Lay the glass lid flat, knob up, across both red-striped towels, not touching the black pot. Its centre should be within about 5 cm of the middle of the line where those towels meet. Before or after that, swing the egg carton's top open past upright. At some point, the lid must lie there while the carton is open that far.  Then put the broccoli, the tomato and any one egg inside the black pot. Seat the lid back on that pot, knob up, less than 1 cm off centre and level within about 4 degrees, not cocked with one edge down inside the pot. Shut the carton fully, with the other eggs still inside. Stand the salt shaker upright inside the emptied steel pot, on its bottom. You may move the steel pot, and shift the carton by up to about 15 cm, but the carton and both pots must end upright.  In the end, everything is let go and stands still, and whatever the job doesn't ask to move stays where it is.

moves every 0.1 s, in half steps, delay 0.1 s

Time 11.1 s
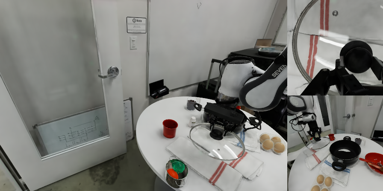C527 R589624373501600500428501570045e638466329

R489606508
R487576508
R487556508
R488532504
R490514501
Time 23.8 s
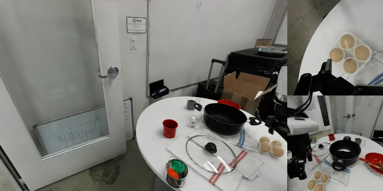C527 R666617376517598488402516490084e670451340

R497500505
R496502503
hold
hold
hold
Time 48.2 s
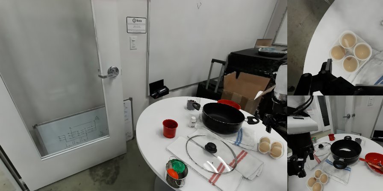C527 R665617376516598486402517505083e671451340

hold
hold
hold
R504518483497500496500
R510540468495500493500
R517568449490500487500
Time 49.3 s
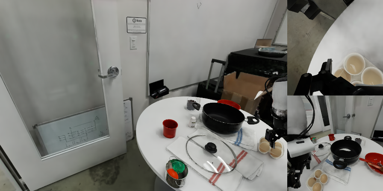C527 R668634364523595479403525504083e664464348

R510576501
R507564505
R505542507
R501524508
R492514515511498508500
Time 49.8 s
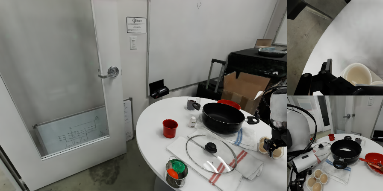C527 R670645363523595479403525504083e660475353

R483512523519498518500
R481510525519500520500
R482510519517502518500
R480508519515504518500
R479506521515506518500
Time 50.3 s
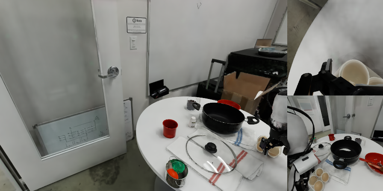C527 R666648368513598489401514507083e661478354

R480504519514506516500
R482504515514504516500
R487502508510502513500
R491500505507500509500
R497498505505500505500
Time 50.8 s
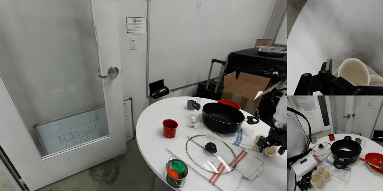C527 R663649371506600495401506510083e661481355

R497496505
R497496505
R497496505
R498496502
hold
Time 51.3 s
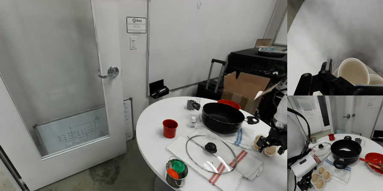C527 R663648371504600496401504510083e662481356

hold
hold
hold
hold
R500498502
R500496502
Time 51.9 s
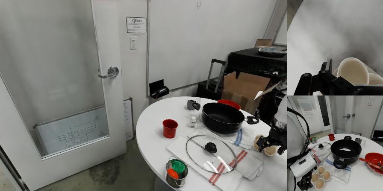C527 R663648371504600497401504510083e662481356

R498492502
R497490505
R497486505502500502500
R497484507
R495480507
R497478507503500504500
R497476507
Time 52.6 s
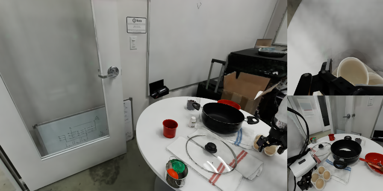C527 R662648372503600498400503509083e662480355

R497474505
R497474505502500502500
R495472505
R494472503503500504500
R496472503
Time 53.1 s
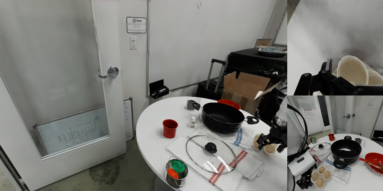C527 R661645372501600499400501509083e662479355

R498476502
R498480500
R500484500
R500488498
R502488498
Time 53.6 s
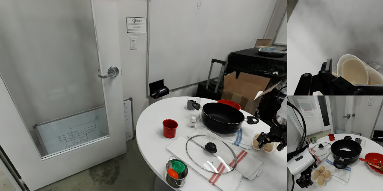C527 R661644373500600500400500509083e663477355

R502490498
R502490498
R501492496
R501496494
R499498494
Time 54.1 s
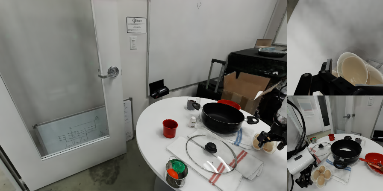C527 R661642373500600501400500509083e663476354

R499502496
R498502498
hold
hold
hold
hold
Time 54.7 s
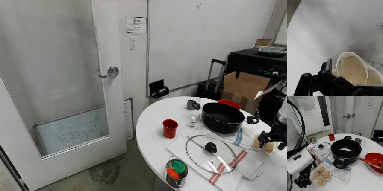C527 R661642372500600500400500509083e664476354

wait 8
R502502500
R502500498
hold
R504498497
R504498497
R503496495
R505494495
R505494495
R505492495
R505490495
R503488495
R503484495
R503482495
R503482495
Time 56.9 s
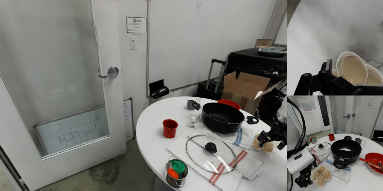C527 R661641373500600500400500509083e664475354

R503482493
R503482493
R503484492
R505486491
R505488491
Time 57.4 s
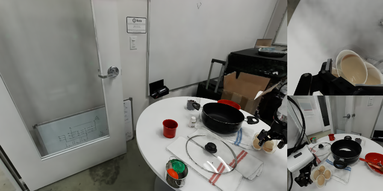C527 R661640374500600500400500509083e664474354

R505490489
R505492489
R505492489
R503492492
R503494495
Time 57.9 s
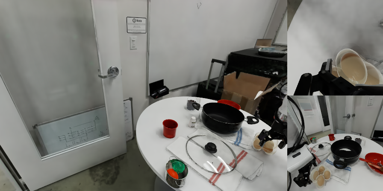C527 R661639373500600500400500509083e665473353

R502496498
hold
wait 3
R501504496500502500500
R503506492500504500500
R503514493
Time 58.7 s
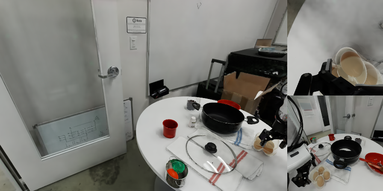C527 R661639372500600500400500509083e665472353

R501520496
R500522500
R498524502
R495522507
R492520511
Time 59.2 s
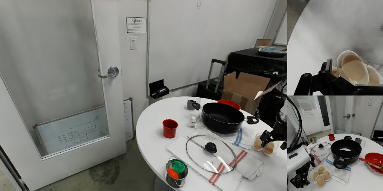C527 R662639371500600499400501509083e665472353

R490516514
R488512514
R486508514
R486504514
R486498514
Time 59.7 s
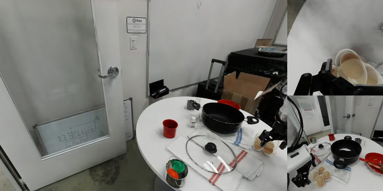C527 R661639372500600499400500509083e665472353

R488494514
R486486514
R484482514
R482478515
R482476515500506500500
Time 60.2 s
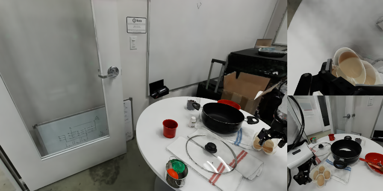C527 R660637374500600500400500509083e665470352

R482474515500506500500
R480474515500506500500
R485480510500506500500
R489488506500508500500
R492494501500508500500
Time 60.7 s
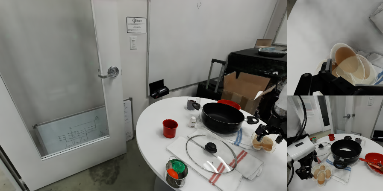C527 R657633376500600500400500508083e666467351

R496500499500508502500
R496502499500506502500
R494502499500506502500
R494502501
R494502501
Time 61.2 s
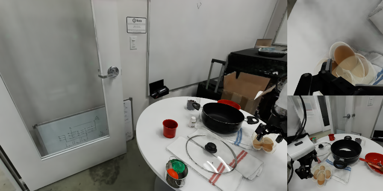C527 R657633376500600500401500510083e666466350

R496502501
hold
hold
hold
hold
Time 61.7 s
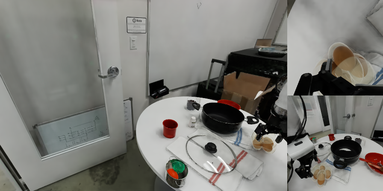C527 R657633376500600500401500512083e666466350

R500500500
R502500500
R504498497
R506498497
R505496495
R508496497
R508496497
R510494499
R510494499
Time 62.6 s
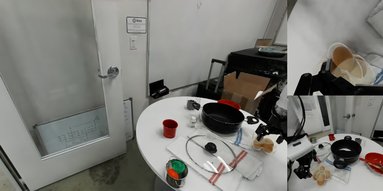C527 R657633375499600499401500512083e666466350

R512494498
R514496498
R514496498
R514498500
R514500500
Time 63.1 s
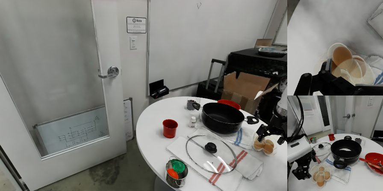C527 R657633374499600499401499512083e666466350

R514500500
R514500502
R512500502
R513500504
R511500505
R511500505
R510500503
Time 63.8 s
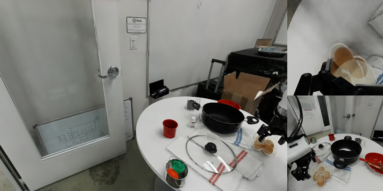C527 R659633374499600500401499512083e666466350

R506502501
hold
hold
hold
hold
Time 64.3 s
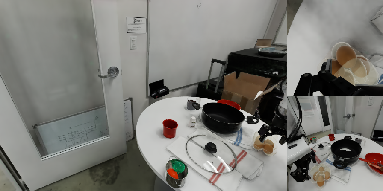C527 R659633374499600500401499511083e666466351

R496506501
R494510501502502502500
R492516503505502503500
R495520505505502503500
R495520505
R495516507
R492512511
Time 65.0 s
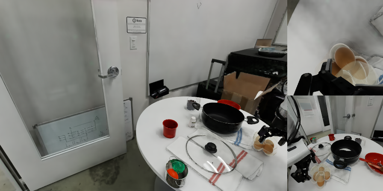C527 R659635373497600502401497511083e666468351

R490508516
R490506514
R492506511
R493502509
R491500509
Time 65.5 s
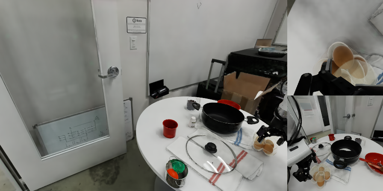C527 R658635374497600502401497511083e665469352

R490496512
R488492514
R484486518500508500500
R481482521498514500500
R477478525498526502500
R476476528498536502500
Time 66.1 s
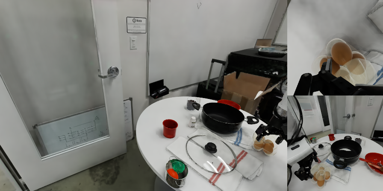C527 R656633378496600505402496517083e666468351

R480472529499546506495
R484470529499552508495
R492468529500556514487
R497466533503558518492
R503464532503556520483
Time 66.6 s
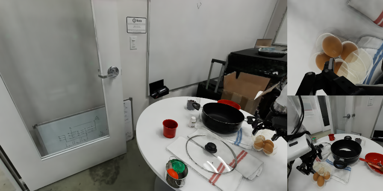C527 R655630384492599509412489545069e670466352

R506464529505556521491
R505466521505546520485
R500470514503540520493
R495474507502526516489
R490476503502518512495
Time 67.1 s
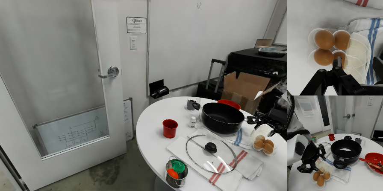C527 R657626388485598516426478563050e678465353

R490480499501510508500
R488484498499508506500
R488486498499506504500
R488486498499506504500
R490486499499506504500
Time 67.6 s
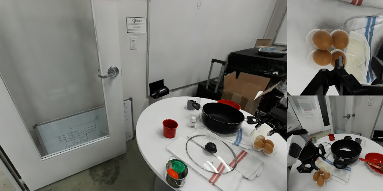C527 R657625388483597517427476565048e680465354

R492488499499504504500
R498490498
R500496498
hold
hold
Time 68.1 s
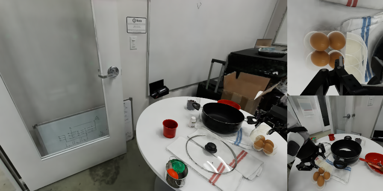C527 R656624388482597517429475566047e682464353

hold
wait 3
R502502498498500498490
R502500498498500498490
R502498500500500500460
R504494499500500500462
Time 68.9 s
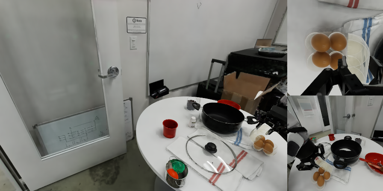C527 R656624388482597516429476567038e681463353

R500494502495500493462
R499494504490500487463
R493494507483500480463
R492494513478502473464
R490496516475504469490
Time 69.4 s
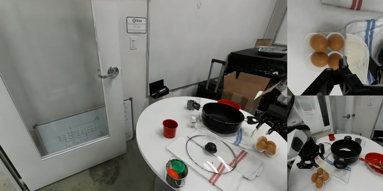C527 R655624387489599508427487567036e677461350

R490496518477506469490
R490498518477506469490
R494504517478506471490
R498508516478506473490
R500510516478506475490
